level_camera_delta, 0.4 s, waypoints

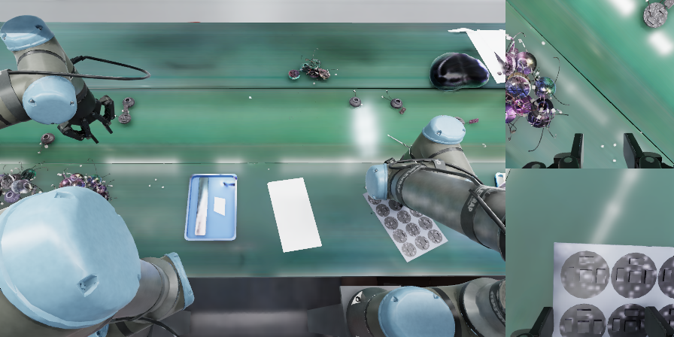R 439 863 349, 5 99 -10, 46 -11 -88, 80. L -391 682 443, 0 100 0, 70 0 72, 38. Camera 872, 1 89 45, 100 -1 0

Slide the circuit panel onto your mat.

R506467516500500500499 L500500500500500500501
